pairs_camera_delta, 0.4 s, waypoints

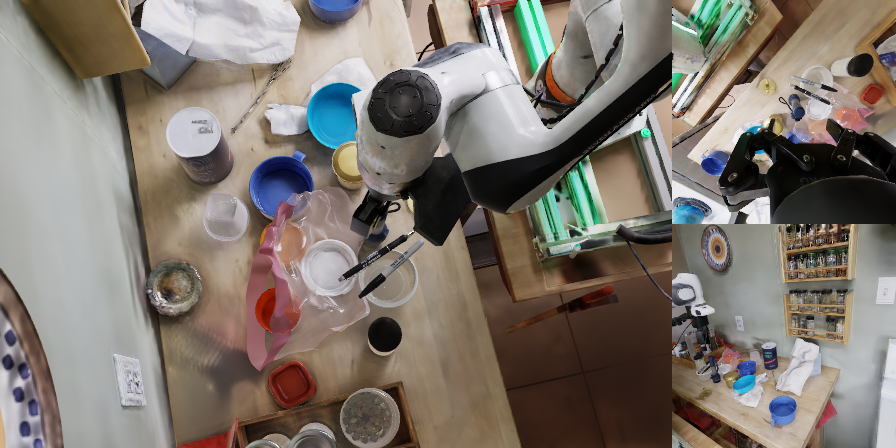R 71 -38 1027, 1 23 97, -54 82 -19, 88. Camera 1195, 0 -25 -97

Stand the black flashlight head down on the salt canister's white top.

position x=-6 y=+6 z=+11 rotation rx=-0.8 ry=+0.0 rz=+3.1
